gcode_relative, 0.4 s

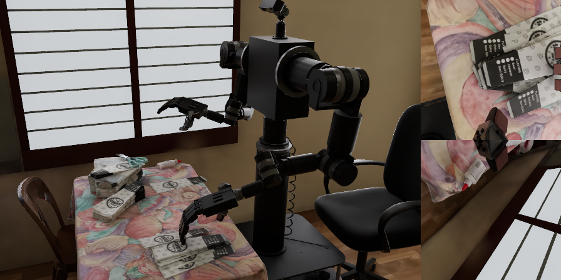R 353 -473 239, 93 1 -38, 1 -100 0, 117, tips -37 84 168, 68 210 227, 65 238 202, 65 258 170. L 440 327 64, 17 -82 -55, -72 -48 49, 117, tips -32 -92 163, 53 -217 211, 48 -243 186, 46 -260 153. Camera 947 1677 957, -32 -88 -34, -94 34 0

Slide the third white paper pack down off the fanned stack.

T2 G91 G1 X3.7 Y-11.0 Z5.3 A0.0 B0.0 C0.0 S116.9
